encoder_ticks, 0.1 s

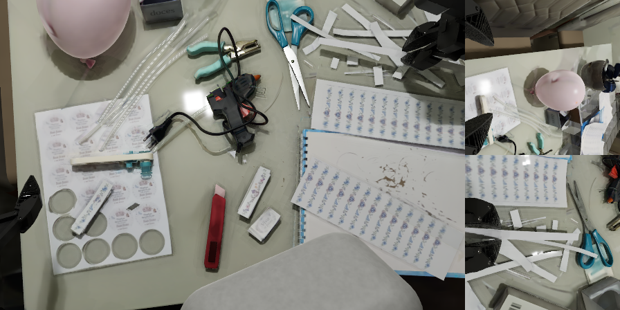R joints -31 -40 22 -78 19 27 81, 510 -338 59, 14 36 -92, 94 -35 0, 15. L joints 19 11 29 -153 -15 75 -56, 375 343 202, 77 -21 -60, -27 -96 0, 92. Camera 140 35 1111, 22 -3 -98, -16 -99 0
1696,1589,2296,1165,2269,2350,2967,15,2268,2172,2378,304,1881,2896,1410,92

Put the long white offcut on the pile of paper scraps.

1665,1607,2311,1230,2274,2314,2954,12,2268,2172,2378,304,1881,2896,1410,92
